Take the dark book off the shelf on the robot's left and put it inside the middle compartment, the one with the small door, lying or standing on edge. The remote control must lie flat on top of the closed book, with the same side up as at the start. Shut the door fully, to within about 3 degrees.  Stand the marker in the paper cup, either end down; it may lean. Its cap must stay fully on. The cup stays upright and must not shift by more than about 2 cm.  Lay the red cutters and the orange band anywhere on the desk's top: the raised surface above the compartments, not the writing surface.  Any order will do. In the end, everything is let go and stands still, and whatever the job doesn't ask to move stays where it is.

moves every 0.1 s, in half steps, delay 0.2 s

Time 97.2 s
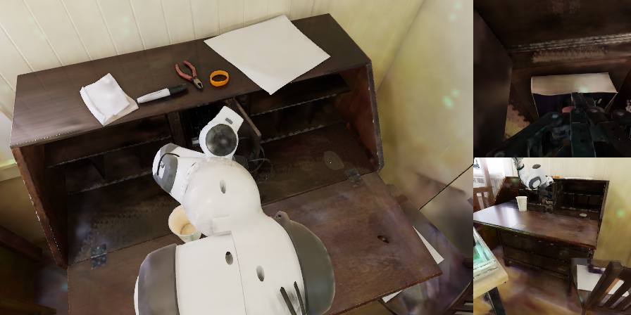C557 R478694400485577562403500476000e499589266

R525350434492496498500
R531352442493496496500
R547360452493496496500
R557368461492494498500
R577384472492494498500
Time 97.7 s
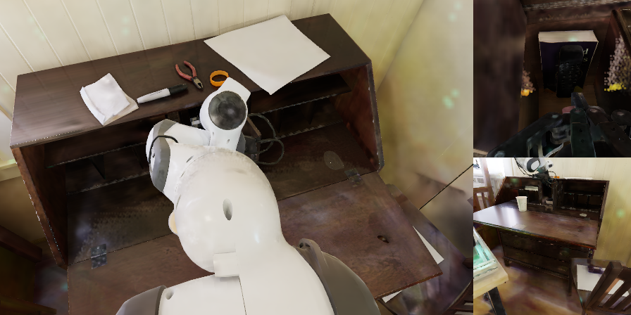C557 R483662393485578560403501474000e502570250

R596398481493492496500
R601434491493488494500
R599462500493488494500
R591486507493486496500
R555498510494488499500
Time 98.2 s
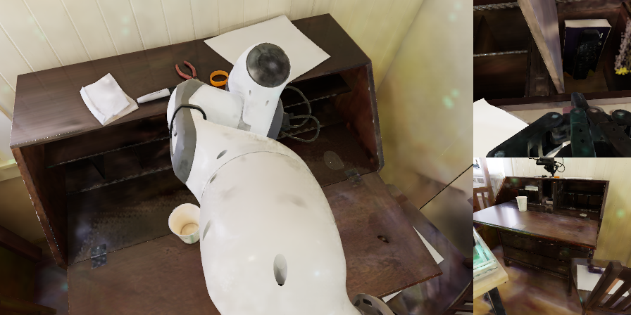C557 R502643389485581556404501473000e507563240

R547516512494486499500
R544534515494486499500
R553550518494484500500
R542544521496486501500
R531558514496486501500
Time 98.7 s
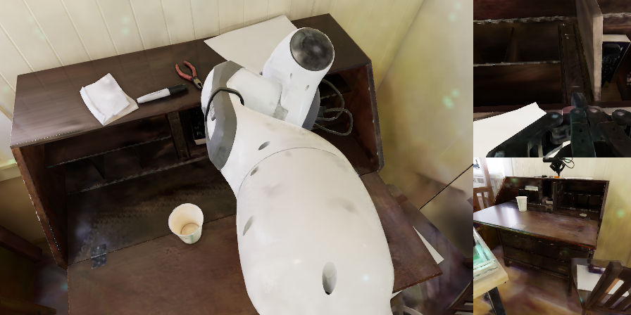C557 R514644388486585551405502470000e511563241

R519568507494484500500
R511582497491482502500
R488580482493482502500
R465572466495482503500
R458548471497486503500
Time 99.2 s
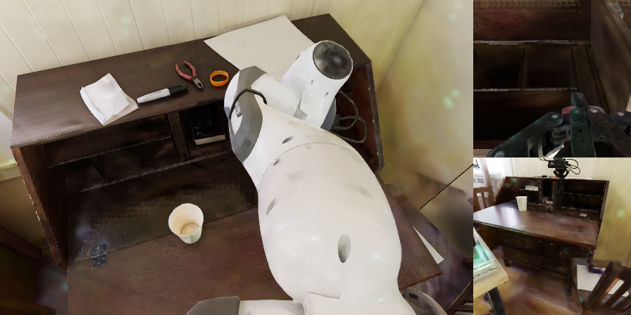C557 R523655386485588545406501465000e514566245

R439526464501490504500
R428506457505494503500
R415496452513500505500
R404492449517504504500
R395494451519510507500
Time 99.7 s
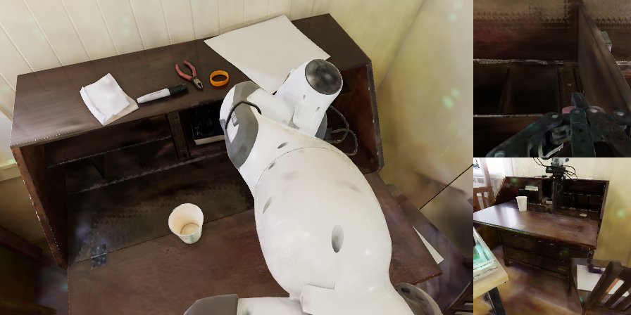C557 R516664380481589541408499461000e513565244

R394496454519512507500
R395496465519514507500
R397496476519516507500
R399496491519516505500
R401496502519516505500
